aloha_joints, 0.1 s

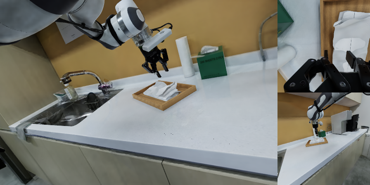R joints 13 54 1 -57 -11 121 -42, 811 160 106, 21 -11 -97, -84 49 -23, 42. Camera 162 -199 294, 73 61 -31, 51 -79 -34
[0.227, 0.938, 0.015, -0.993, -0.186, 2.107, -0.733, 0.50]

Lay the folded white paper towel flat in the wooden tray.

[0.271, 0.668, 0.019, -1.294, -0.186, 2.102, -0.675, 0.72]
